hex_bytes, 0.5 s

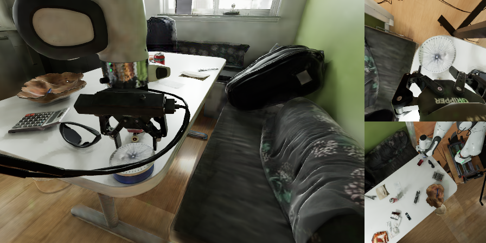R -102 287 344, 1 100 0, -100 1 4, 88. Camera 317, 2 51 86, 100 -3 0

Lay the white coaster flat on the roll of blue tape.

80780280280080080022F
